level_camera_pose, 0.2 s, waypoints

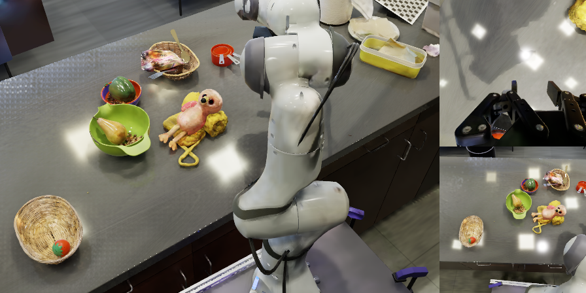R 174 931 1220, -1 100 -4, -96 0 28, 52. Camera 1118, 0 73 68, 100 0 0
R544733555499600496404500528052

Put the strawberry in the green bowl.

R506734550500600499401500512052
